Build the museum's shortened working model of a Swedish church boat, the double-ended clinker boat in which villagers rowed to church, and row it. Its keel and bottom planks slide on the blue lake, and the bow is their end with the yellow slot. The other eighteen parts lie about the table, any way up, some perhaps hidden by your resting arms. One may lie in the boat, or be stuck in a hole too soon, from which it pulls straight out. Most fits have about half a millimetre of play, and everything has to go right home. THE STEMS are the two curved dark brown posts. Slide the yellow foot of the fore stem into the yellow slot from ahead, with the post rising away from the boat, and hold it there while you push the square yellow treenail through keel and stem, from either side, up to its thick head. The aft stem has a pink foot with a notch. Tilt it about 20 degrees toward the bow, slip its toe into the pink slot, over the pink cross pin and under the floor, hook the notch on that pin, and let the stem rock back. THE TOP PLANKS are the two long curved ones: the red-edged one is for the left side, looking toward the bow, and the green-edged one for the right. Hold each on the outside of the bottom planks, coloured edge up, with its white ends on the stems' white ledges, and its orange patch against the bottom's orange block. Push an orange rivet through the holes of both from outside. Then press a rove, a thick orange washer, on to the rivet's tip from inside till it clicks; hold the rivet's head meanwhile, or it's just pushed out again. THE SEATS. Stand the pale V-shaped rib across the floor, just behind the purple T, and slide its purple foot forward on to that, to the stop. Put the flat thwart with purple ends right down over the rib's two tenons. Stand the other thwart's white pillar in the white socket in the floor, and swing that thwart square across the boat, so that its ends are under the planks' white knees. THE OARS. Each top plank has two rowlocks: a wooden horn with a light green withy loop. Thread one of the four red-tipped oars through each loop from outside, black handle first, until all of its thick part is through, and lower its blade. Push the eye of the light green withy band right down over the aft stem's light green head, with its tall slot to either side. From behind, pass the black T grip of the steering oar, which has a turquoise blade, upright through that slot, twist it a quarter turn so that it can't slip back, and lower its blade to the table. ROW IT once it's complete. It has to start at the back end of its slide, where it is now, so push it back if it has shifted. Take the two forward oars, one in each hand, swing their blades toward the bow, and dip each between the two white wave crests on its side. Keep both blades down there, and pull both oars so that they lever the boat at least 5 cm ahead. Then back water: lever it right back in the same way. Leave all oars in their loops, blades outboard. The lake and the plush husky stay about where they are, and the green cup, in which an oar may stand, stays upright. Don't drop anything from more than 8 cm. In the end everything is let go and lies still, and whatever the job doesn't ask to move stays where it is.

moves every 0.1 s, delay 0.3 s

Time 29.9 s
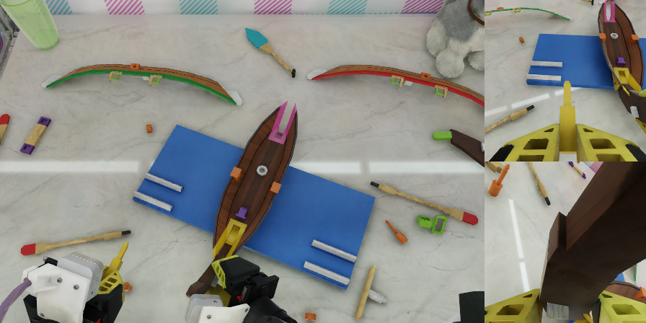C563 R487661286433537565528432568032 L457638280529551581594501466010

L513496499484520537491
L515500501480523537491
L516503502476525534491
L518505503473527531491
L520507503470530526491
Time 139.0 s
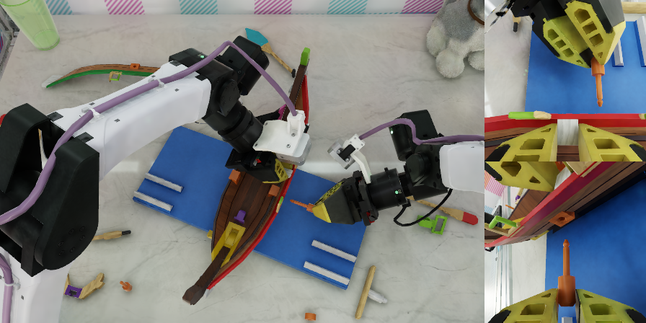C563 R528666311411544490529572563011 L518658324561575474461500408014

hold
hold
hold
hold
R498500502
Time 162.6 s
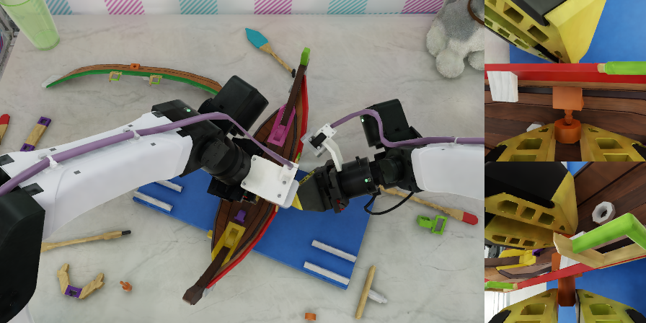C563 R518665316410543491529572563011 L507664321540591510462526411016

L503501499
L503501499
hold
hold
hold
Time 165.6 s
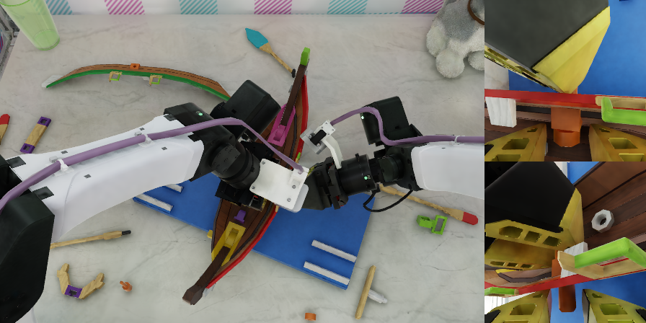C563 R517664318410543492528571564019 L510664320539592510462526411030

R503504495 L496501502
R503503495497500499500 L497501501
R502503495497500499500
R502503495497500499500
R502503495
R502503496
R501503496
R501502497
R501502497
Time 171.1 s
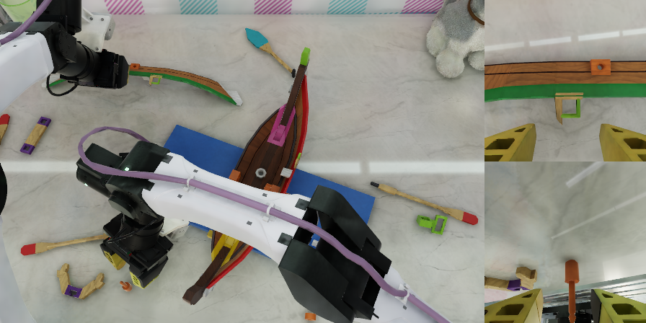C563 R453672285467586461579502438033 L434662382506587548599501487045

hold
R497504498 L501504503
R495509496 L502508506
R494512495 L502511507
R493514495 L502512507500500500500
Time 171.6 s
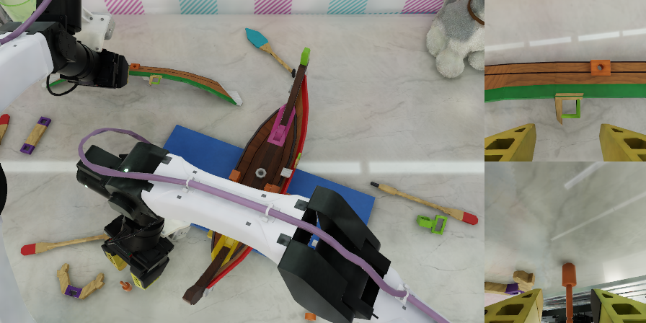C563 R454672285468586461578501438033 L434661382506587548599501487045

R493511498 L501507505
R494510499 L501504505
R495511499 L501504505
R497513498501500501500 L502506506
R497514497 L502508505
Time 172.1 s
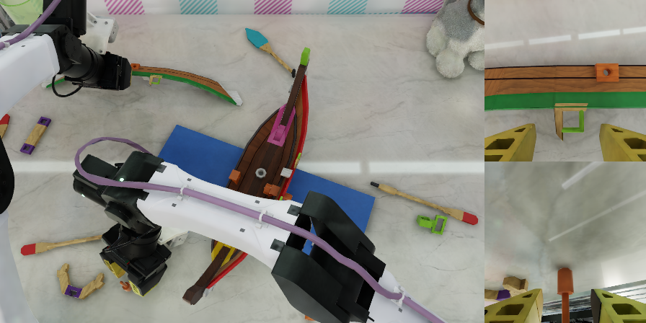C563 R453675283469586460578500438033 L434666383506588547599501487045

R497511498 L502506504
R497509499 L502503503
R497507501 L502500502
R497505502 L502499502
R497505501 L502500501
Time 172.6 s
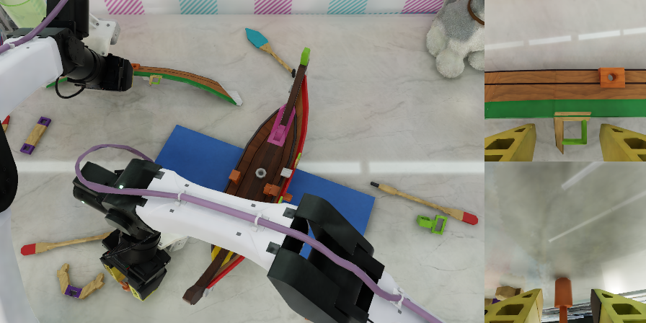C563 R452677282469586460579499438033 L434668385506588547599501487045

R497505501
R498504501
R499502501
hold
hold
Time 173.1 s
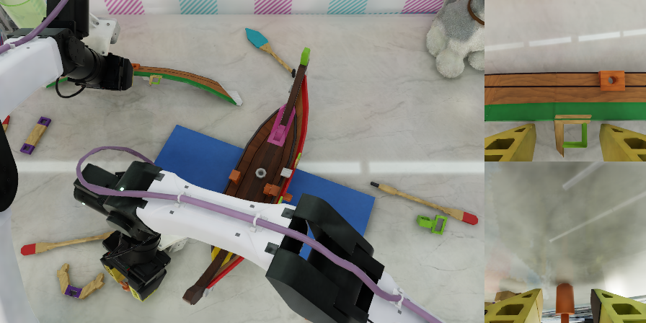C563 R452678282469586461578500438033 L434668385506587548599500488045

hold
hold
hold
hold
hold
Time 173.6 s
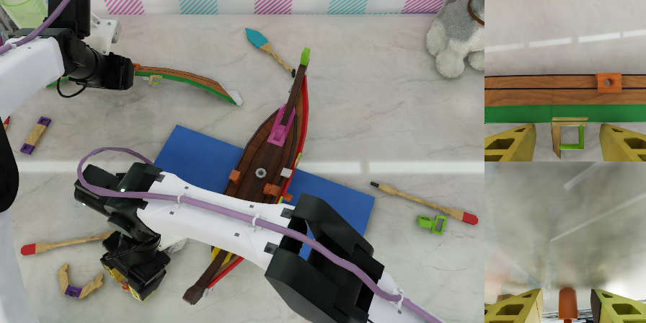C563 R452679282468586461578501438033 L435668385506587549599501487045

hold
R500499500500500499466 L500501499499500500460
R500499500500500499466 L500501499499500500460
R500499500500500499488 L500501499499500500477
R500499500500499499489 L499501499499500500478
R500499500500500499489 L500501499499500500478
R500499500500499500489
hold
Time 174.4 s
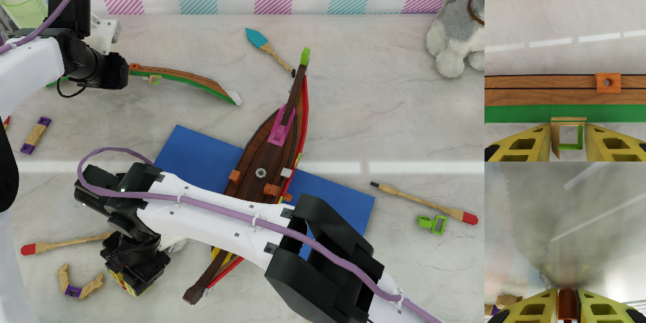C563 R452679282468586461578501438011 L434668385505587549599501487023

hold
hold
hold
hold
hold
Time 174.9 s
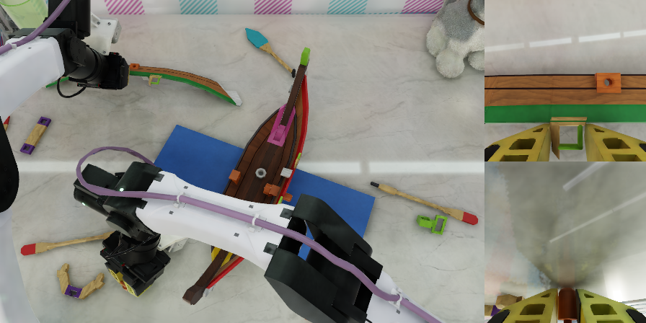C563 R452679282469587461578500438011 L434668385505587549599501488023

R502491500501497502490
R505481501503493504490
R504474503508484511490
R501467506513476518490
R500463508518469524490
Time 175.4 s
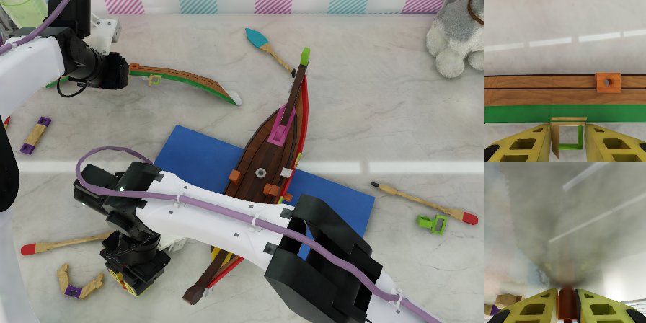C563 R452679282469587461579501439011 L434668385505587548599501488023

R498458511521466528490
R494459513523464530490
R492462514524464531490
R492467514525464531490
R493470515526464530490
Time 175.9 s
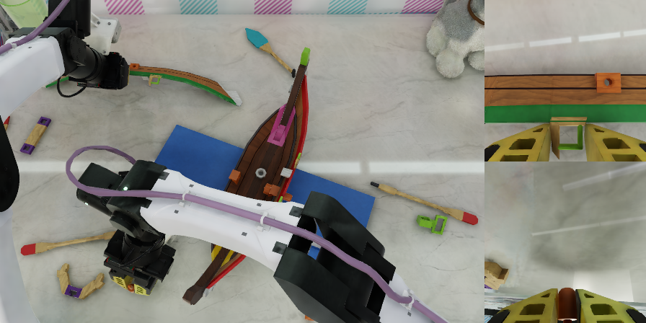C563 R455675281468587461593520468011 L434668385505587548599501488023

R491470517527464530490
R489469519528465531490
R489470519529465531490
R489470519530465530490
R487470519531465530490
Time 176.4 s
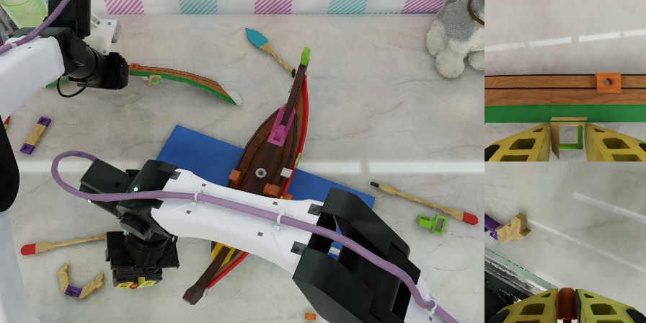C563 R455672282462586465587546518011 L434668385505587548599501488023

R487471520532466530490
R488472520532466530490
R487472520533466530490
R485473520534466530490
R485473520535466529490
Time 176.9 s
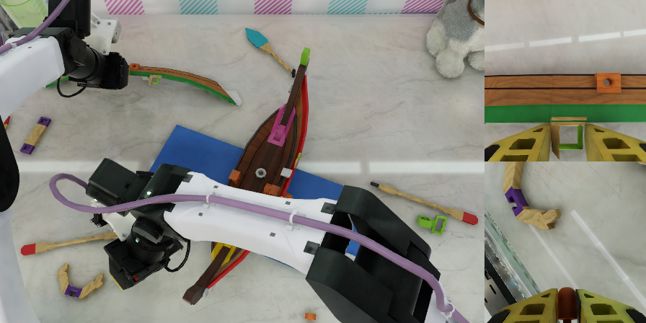C563 R454671285455584470556553564011 L434668385505587548599501488023

R485474519536467529490
R485475520536468529490
R486478519534471527490
R485480519533473526490
R487483517527479523490
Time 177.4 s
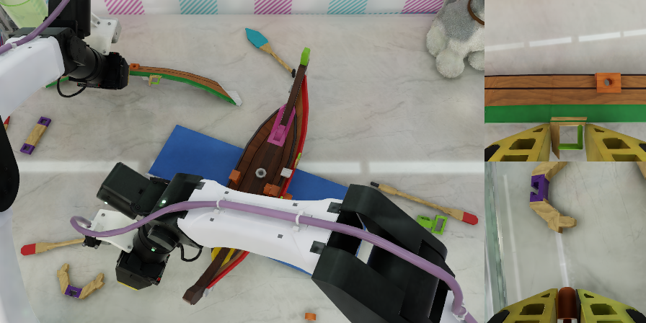C563 R453673287448582475511535593011 L434668385505587548599501488023

R488486515522484520490
R490488513515492516490
R492492512509497512490
R495491511506500509490
R497491510504501507490
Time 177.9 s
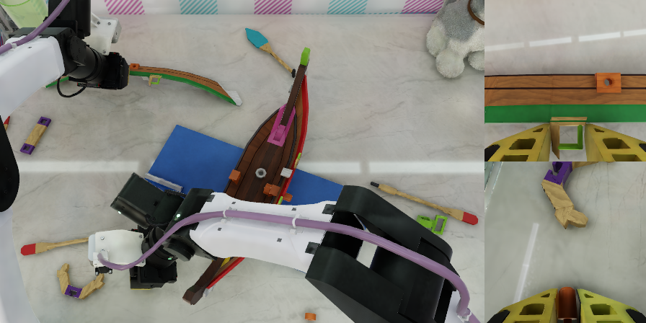C563 R452679288443580479479510597011 L434668385505587548599501488023

R498491509504501506490
R499491509503501506490
R499491509503502506490
R499491509503502506490
R499491508503502504490
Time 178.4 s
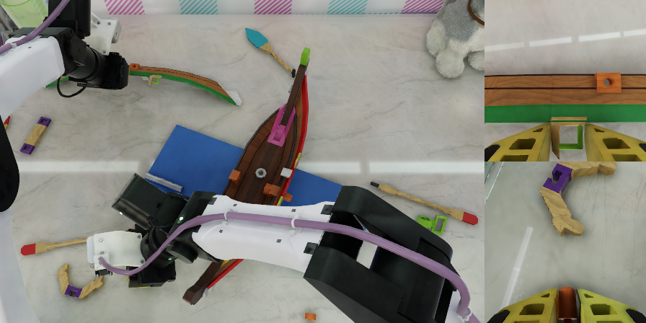C563 R451679289440578481476505597011 L434668385505587548599501488023

R499491508502501503490
R499491506
R499492503
R497492500
R496492498
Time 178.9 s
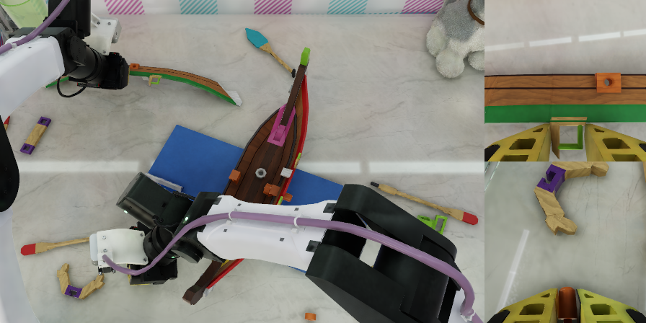C563 R451679291438576483477503597011 L434668385505587548599501488023

R496492498
R496493498
R496494498
R497497498
R497498499
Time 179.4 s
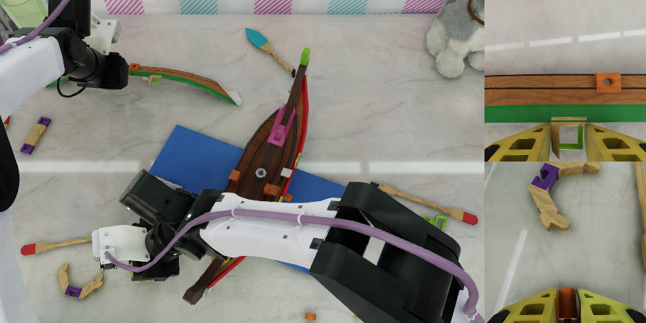C563 R452678292437576484478502597011 L434668385505587548599501488023

R498498500
R498498500
R498498500
R498499500
R498498500
R498499500
R498499500
R498499500
R498502500
R498505499500500499490
R498507499
R499507499
R500508498
R500509498
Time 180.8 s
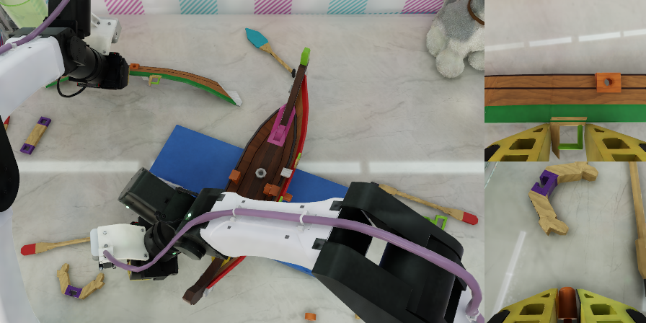C563 R451677292436576484477501597011 L434668385505587548599501488023

R500509498
R500509498
R500509498
R501509498
R501510498
R502510499499500497490
R502509500
R503507500
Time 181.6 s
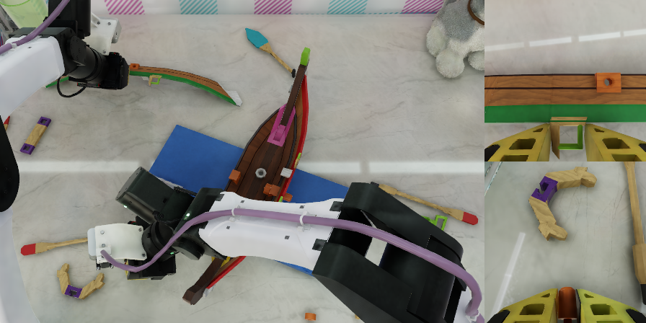C563 R450676292436575484477501597011 L434668385505587548599501488023

R503504499
R503503499
R503502499
R503502499
R502502499
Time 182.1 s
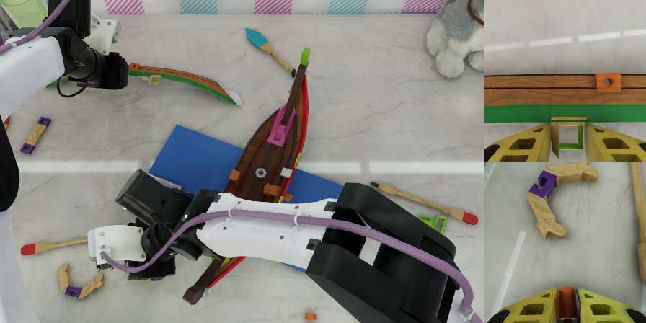C563 R450678292437576484477501597011 L434668385505587548599501488023

R502501500
hold
hold
hold
hold
R500500500501500500517
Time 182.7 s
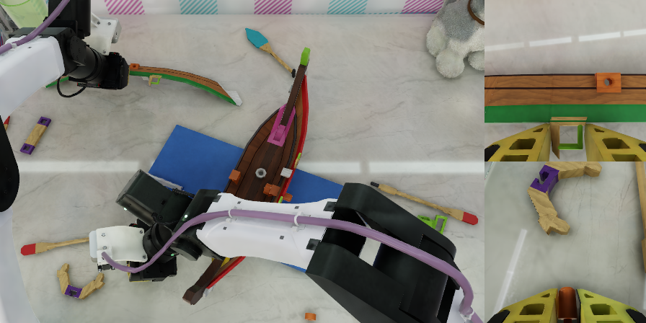C563 R451678292438577484477502597011 L434668385505587548599501488023

R500500500501500500517
R500500500500500500514
hold
hold
hold
hold
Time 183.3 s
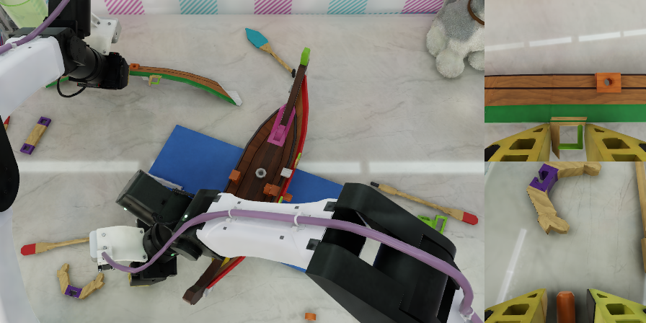C563 R451678292438577484477502597027 L434668385505587548599501488023

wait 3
R509492501 L501492494497499499490
R518485503499500498500 L503484488494499497490
R518469508500503499508 L512470480490494489490
R516451511500506501508 L521458474488489481490
R516425523504512508500 L533449466487484475490
R517409533507517513500 L545442460488482472490
R530407540508523518500 L555437452487482472490
R541413543509527520500 L560434450487481472490
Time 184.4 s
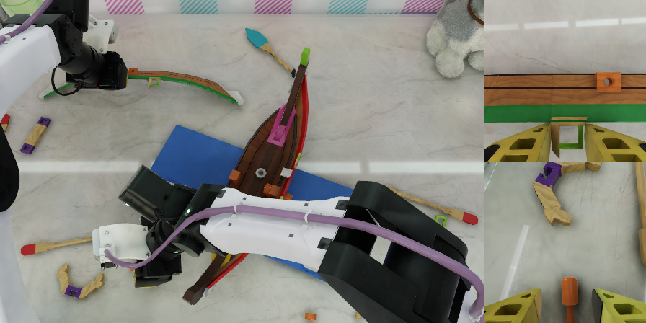C563 R454674292439578484478503598034 L436665380507592537600494494023

R555429544510529521500 L559435451487480475490
R559436546511530523500 L557436450487480476490
R565444547513530525500 L555440450485479478490
R567446548514529527500 L555442449484479479490
R568453548516528527500 L555446448482479481490
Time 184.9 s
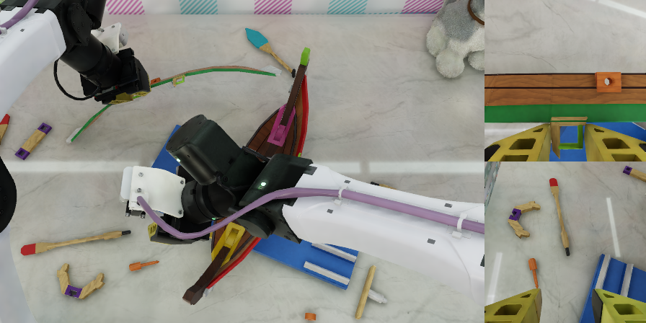C563 R469645304425566509504491599034 L454653361524595518594472519023

R567456548517527527500 L555447449482479482490
R557464544515524524500 L553448451482479484490
R548469540514521521500 L552449452481478485490
R533477531511516516500 L549454455481479486490
R525483524509512511500 L547458456480480487490
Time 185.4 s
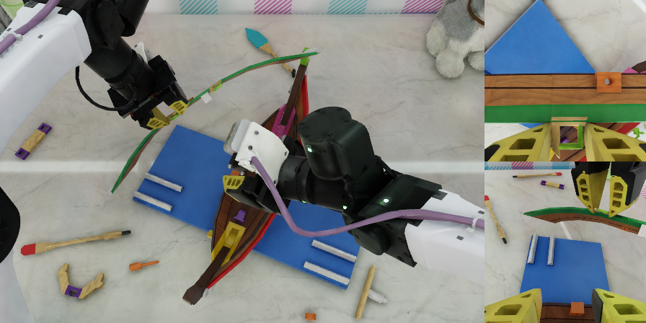C563 R498636320422546543540484590034 L474642342536593500582468547023

R515482515507508509500 L540466463481482488490
R509484509506505507500 L534471469483484489490
R507487505505504506500 L523478480488488491490
R507490503504504505500 L514484488492492493490
R507491503503504505500 L508485493496495494490
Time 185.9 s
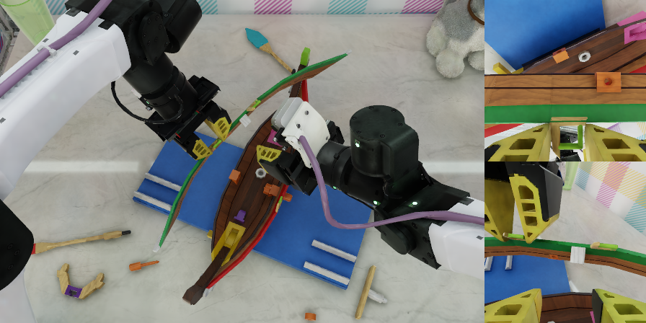C563 R509634329426535557555482582034 L491637325543588483568480570023

R507492503503504505500 L506486495498497494490
R506490503503503504500 L505486495499498494490
R504488503503502503500 L505486495499499494490
R502489502503502503500 L505486495499499494490
R501491500502501502500 L505486495500499494490
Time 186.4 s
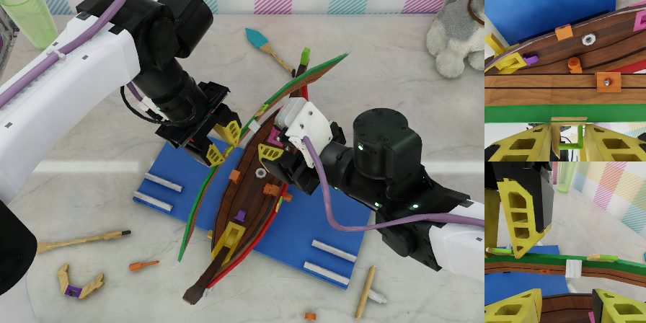C563 R509634330426533559557483581034 L494636323546586480562485577023

R500496500 L503487496500499495490
L502489497501500496490
R500502499 L501490498502500497490
R500503499 L500492499
R500503499 L499496500
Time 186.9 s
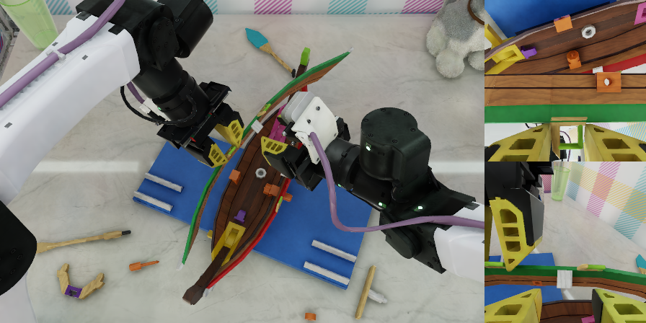C563 R510631331426528561559482579034 L495635322549584478561485578023

R500502499
R500502499 L499502501
R500502499 L500502502
R500502499 L500501502
R500502499 L500501502
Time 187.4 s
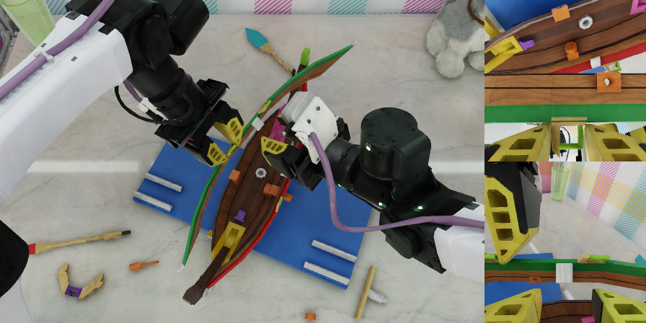C563 R510631331426528562559482579034 L496632321551583479560482578023

R500502499 L500501502
R500502499 L500501502
R500502499 L500501502
R500502499 L500501502
R500502499 L500501502
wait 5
R494499504502500502500
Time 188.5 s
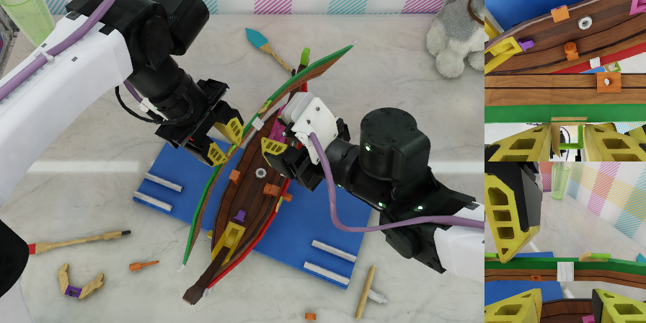C563 R510631331427529561559483579034 L496632321551583479560482578023

R490499507503501503500
R488498510504502504500
R487499511504502505500
R488499510503501504500
R489498510502501503500
R489499509
R487499510501500502500
R488497510
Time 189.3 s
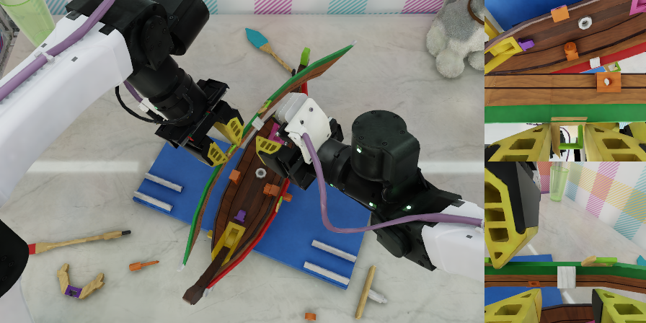C563 R509633332427527562560482578034 L496632321551583479560482578023

R489492510502500503500
R490488509503500504500
R491487509503500504500
R491488508503500504500
R491488508503500504500
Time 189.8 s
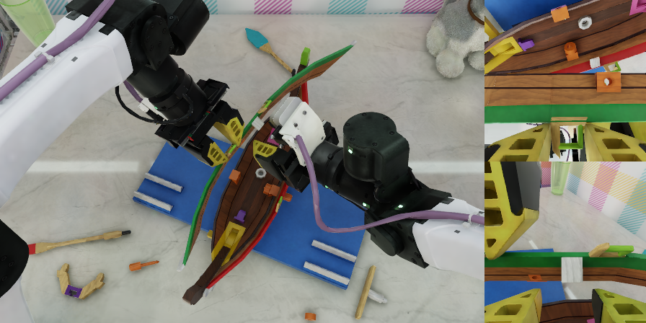C563 R508636333427530562560483578034 L496632321551583479560482578023

R492489507503500503500
R495493504502500502500
R498497502
hold
hold
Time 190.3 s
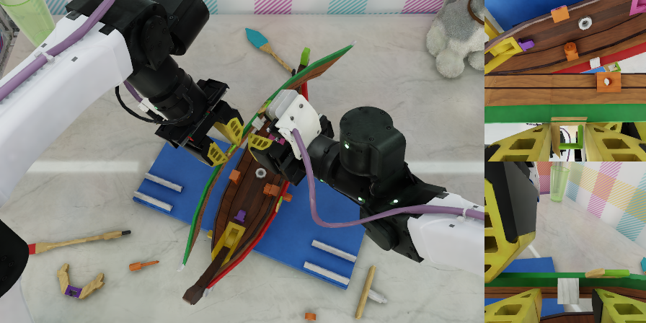C563 R505634334426527562560483578034 L496632321551583479560482578023

hold
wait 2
R500501500500500500465
R500501500500500500465
R500501500500500500486
R501501500500500500487
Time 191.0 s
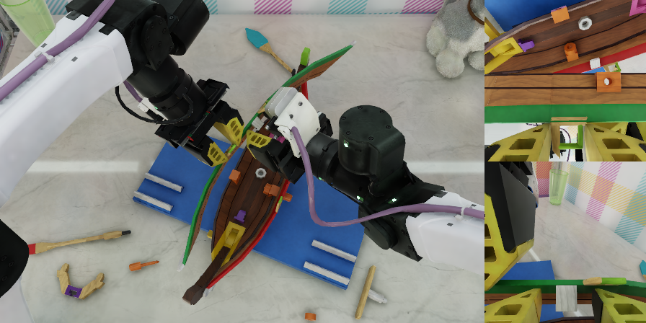C563 R505633335426526563560483578034 L496632321551583480560482578023

R501501500500500500487
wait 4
L501500500499500500514
L500500500499500500513
L500500499499500500512
L500500498
L500500497
L499500498
